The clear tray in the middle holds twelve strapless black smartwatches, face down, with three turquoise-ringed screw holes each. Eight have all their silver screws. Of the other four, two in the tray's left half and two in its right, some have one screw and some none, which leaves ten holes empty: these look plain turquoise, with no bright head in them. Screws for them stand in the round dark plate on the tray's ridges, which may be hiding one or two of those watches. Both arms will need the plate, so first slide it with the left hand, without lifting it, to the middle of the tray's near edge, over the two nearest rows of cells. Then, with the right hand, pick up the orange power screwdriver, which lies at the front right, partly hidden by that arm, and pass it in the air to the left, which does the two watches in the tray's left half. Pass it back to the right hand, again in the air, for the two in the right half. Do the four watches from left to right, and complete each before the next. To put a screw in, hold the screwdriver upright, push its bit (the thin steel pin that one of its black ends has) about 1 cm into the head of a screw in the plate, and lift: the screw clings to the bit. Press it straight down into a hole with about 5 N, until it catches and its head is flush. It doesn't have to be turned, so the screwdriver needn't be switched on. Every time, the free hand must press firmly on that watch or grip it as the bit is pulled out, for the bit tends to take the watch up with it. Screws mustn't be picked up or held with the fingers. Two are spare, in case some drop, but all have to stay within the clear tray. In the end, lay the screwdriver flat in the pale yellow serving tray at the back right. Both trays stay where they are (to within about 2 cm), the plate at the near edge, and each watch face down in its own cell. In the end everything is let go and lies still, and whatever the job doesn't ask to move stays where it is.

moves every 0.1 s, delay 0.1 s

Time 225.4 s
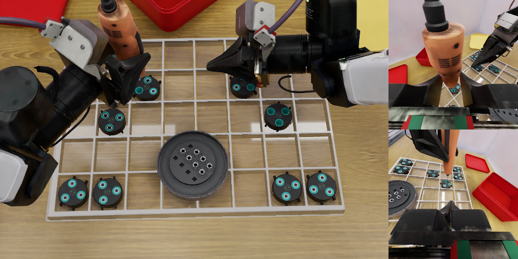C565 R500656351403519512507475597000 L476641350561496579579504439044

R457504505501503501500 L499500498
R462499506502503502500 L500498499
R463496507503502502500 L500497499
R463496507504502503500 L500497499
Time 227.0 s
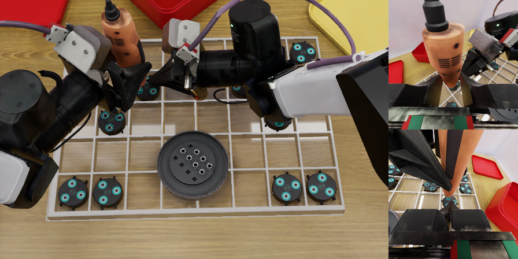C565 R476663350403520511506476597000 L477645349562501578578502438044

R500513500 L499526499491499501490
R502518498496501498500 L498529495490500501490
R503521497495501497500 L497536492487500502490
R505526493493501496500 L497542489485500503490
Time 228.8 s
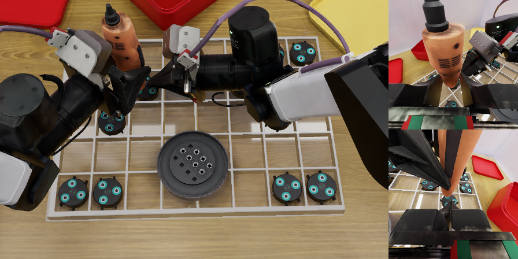C565 R476666350402518510506475597000 L476647349562502579579502438044

R515552481482502488500 L501474501505500496490
R514552481482502488500 L500474501505500496490
R514552481482502488500 L500476501504500496490
R514552481482502488500 L500482501503500497490
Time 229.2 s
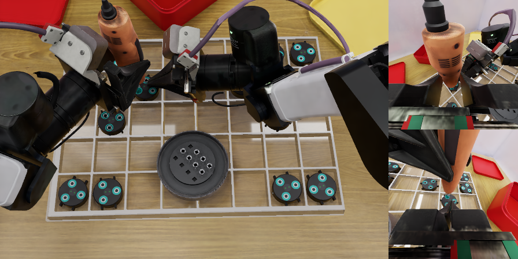C565 R476666350402518510506475597000 L476642349562497578578503438044

R514552481482502488500 L500485501502500497490
R514552481482502488500 L500486501502500497490
R514552481482502488500 L500484501503500497490
R514552481482502488500 L500482501503500496490
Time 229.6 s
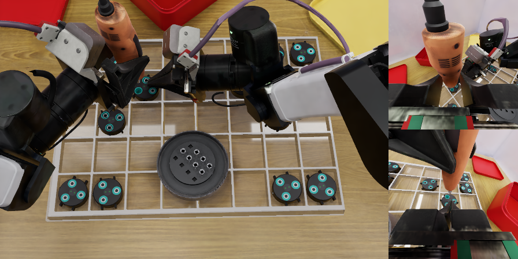C565 R476666350402518510506475597000 L476639349562495578578504438044

R514552481482502488500 L500483501503500497490
R514552481482502488500 L500485501502500497490
R515552481482502488500 L500488501502500497490
R514552481482502488500 L500491502
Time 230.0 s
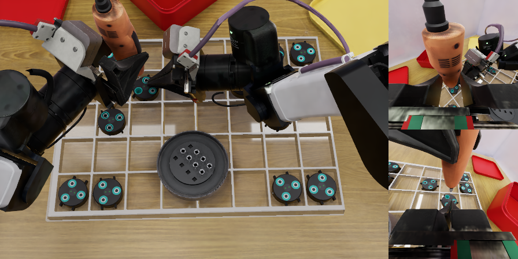C565 R476666350402518510506475597000 L476637348562493578578504438044

R514552481482502488500 L500492502
R514552481482502488500 L500492502
R514552481482502488500 L500492502
R515552481482502488500 L500492502
R514552481482502488500 L500492502
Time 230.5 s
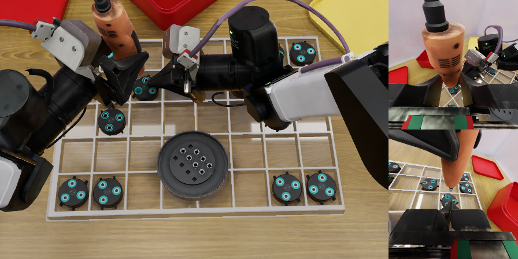C565 R476666350402518510506475597000 L476637348562493578578503438044

R514552481482502488500 L500492502
R515552481482502488500 L500493502
R514552481482502488500 L500494502
R514552481482502488500 L500495502
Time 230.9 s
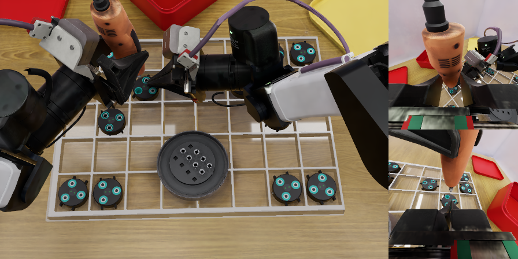C565 R476666350402518510506475597000 L476636348562492578578502438044

R514552481482502488500 L500496502
R515552481482502488500 L500496502
R514552481482502488500 L500496502
R514552481482502488500 L500497501
R514552481482502488500
